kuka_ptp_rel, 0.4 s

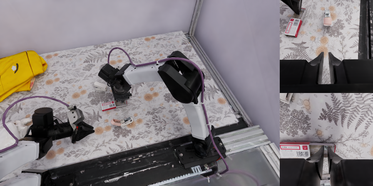R joints 43 116 78 -33 16 36, 326 -38 23, 43 2 -90, 7 -100 1, 10. L joints -19 66 11 18 55 29, 185 115 65, 19 -91 -36, -98 -21 1, 12. Camera -194 5 795, 56 -15 -81, -25 -97 0

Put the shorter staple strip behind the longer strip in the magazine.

R: PTP_REL {A1 2.08, A2 -3.19, A3 3.99, A4 -10.83, A5 -0.28, A6 1.49}
R: GRIP(2.3)
L: GRIP(11.0)
